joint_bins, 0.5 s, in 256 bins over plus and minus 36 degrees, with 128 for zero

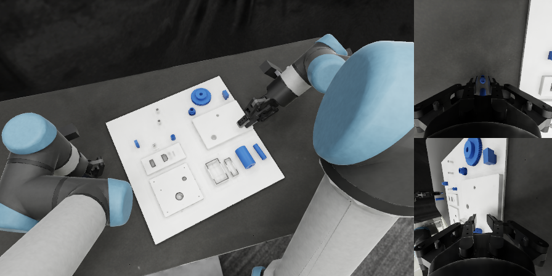R joints -210 -63 108 -99 -56 -53, 509 -231 44, -14 73 -67, 13 -66 -74, 26. L joints -200 -78 128 -140 -90 -30, 463 223 38, 1 0 -100, 18 -98 0, 23. Camera 161 -8 774, 41 -13 -90, -28 -96 0

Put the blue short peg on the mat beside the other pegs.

128 128 128 128 128 128 79 128 121 124 139 128 128 89
